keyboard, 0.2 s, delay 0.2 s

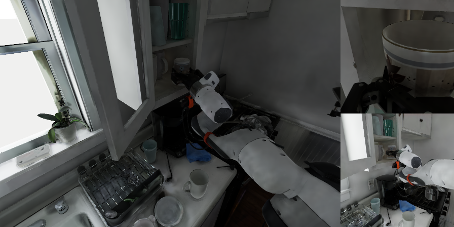R 50 259 772, -39 -18 90, -92 -1 -40, 81. Camera 855, 0 56 83, 100 0 0

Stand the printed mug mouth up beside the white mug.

> d7 r5 s10 k7 q2 j3 x40
